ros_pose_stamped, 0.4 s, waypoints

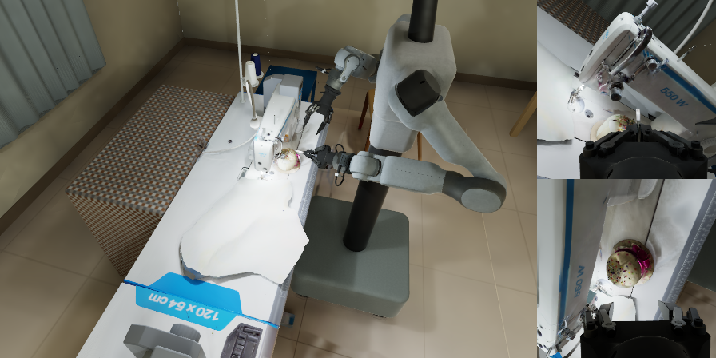R 299 -5 181, 33 42 -85, -86 -23 -45, 66. L 305 103 147, 82 -43 -37, -8 -73 68, 5. Camera 171 1116 1068, 18 -66 -73, -96 -27 0
right_pose: {position: {x: 0.2994, y: -0.0049, z: 0.1805}, orientation: {x: -0.785, y: 0.554, z: -0.012, w: 0.277}}
right_gripper: {position: 0.0656}
left_pose: {position: {x: 0.3047, y: 0.1032, z: 0.1475}, orientation: {x: 0.815, y: 0.140, z: 0.447, w: 0.341}}
left_gripper: {position: 0.0049}

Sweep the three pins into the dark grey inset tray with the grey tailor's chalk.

right_pose: {position: {x: 0.2970, y: -0.0310, z: 0.1886}, orientation: {x: -0.784, y: 0.557, z: -0.019, w: 0.274}}
right_gripper: {position: 0.0663}
left_pose: {position: {x: 0.3432, y: 0.2157, z: 0.1476}, orientation: {x: 0.817, y: 0.231, z: 0.444, w: 0.286}}
left_gripper: {position: 0.0000}
